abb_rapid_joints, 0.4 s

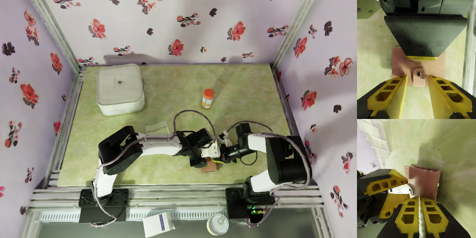R joints 4 86 25 -29 -50 2, 163 -164 29, -6 76 -65, 2 -65 -76, 0. L joints -67 114 72 -21 9 17, 164 -118 32, 4 -45 -89, -100 -9 1, 36. Camera -170 0 972, 50 -1 -87, -1 -100 0
T_ROB_R: MoveAbsJ [4.1,85.5,25.1,-29.1,-49.6,2.2], vmax, fine, tool0;
T_ROB_R: g_MoveTo 0.0;
T_ROB_L: MoveAbsJ [-67.0,114.5,71.8,-21.4,8.8,17.2], vmax, fine, tool0;
T_ROB_L: g_MoveTo 36.3;

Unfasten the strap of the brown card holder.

T_ROB_R: MoveAbsJ [4.8,85.7,23.7,-28.1,-44.7,2.6], vmax, fine, tool0;
T_ROB_L: MoveAbsJ [-67.0,115.1,71.7,-20.7,8.9,17.6], vmax, fine, tool0;
T_ROB_L: g_MoveTo 36.0;
